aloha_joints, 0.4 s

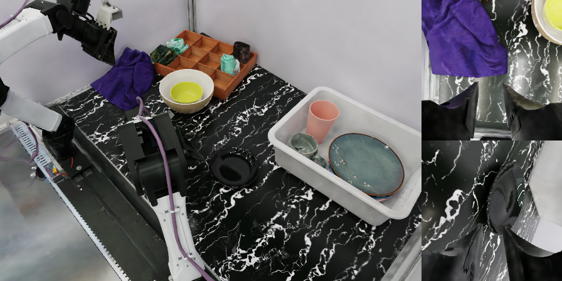R joints 69 118 75 -36 54 3, 260 -15 61, 80 -19 -57, 46 -41 79, 26. L joints 23 61 59 -48 11 13, 257 387 201, 66 7 -75, 10 -99 0, 30. Camera -109 -472 823, 45 48 -76, 73 -68 0
[0.398, 1.067, 1.027, -0.833, 0.188, 0.222, 0.36, 1.204, 2.057, 1.316, -0.629, 0.944, 0.053, 0.31]

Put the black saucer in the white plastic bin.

[0.398, 1.067, 1.027, -0.833, 0.188, 0.222, 0.35, 1.153, 2.104, 1.230, -0.461, 0.978, -0.031, 0.31]
